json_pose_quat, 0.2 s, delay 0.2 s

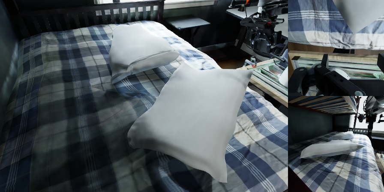R 287 -105 347, -13 26 -96, -7 -97 -25, 83. Camera 1167 383 749, -30 -68 -67, -92 39 1
{"arm": {"position": [0.287, -0.105, 0.347], "rotation": [0.127, -0.989, 0.028, 0.069], "gripper": 0.083}}

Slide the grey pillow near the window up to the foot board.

{"done": true}
